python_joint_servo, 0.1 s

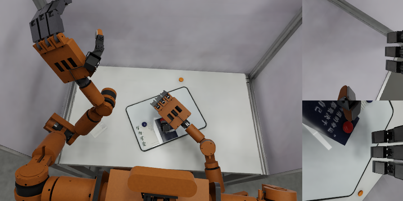R joints 103 -95 -107 -94 -109 -34 99, 446 -17 67, 9 -6 -99, -100 2 -9, 58, tips -131 -49 135, -158 -114 132, -135 -143 130, -113 -170 117. L joints -131 -82 -54 113 -80 63 -98, 521 296 638, 90 -24 -37, 32 93 18, 100, tips -132 47 138, -192 158 118, -169 189 118, -140 213 106. Camera 1 30 1214, 42 2 -91, 10 -99 2
right.servo_j([1.800, -1.659, -1.867, -1.647, -1.904, -0.602, 1.724])
right.gripper.move(0.058)
right.move_thumb(-0.131, -0.049, 0.135)
right.move_index(-0.158, -0.114, 0.132)
right.move_middle(-0.135, -0.143, 0.130)
right.move_ring(-0.113, -0.170, 0.117)
left.servo_j([-2.293, -1.426, -0.947, 1.973, -1.400, 1.108, -1.702])
left.gripper.move(0.100)
left.move_thumb(-0.132, 0.047, 0.138)
left.move_index(-0.192, 0.158, 0.118)
left.move_middle(-0.169, 0.189, 0.118)
left.move_ring(-0.140, 0.213, 0.106)

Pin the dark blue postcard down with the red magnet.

right.servo_j([1.811, -1.650, -1.884, -1.667, -1.943, -0.593, 1.783])
right.gripper.move(0.074)
right.move_thumb(-0.131, -0.046, 0.138)
right.move_index(-0.172, -0.125, 0.131)
right.move_middle(-0.150, -0.155, 0.129)
right.move_ring(-0.126, -0.182, 0.116)
left.gripper.move(0.099)
left.move_index(-0.192, 0.158, 0.117)
left.move_ring(-0.139, 0.212, 0.107)
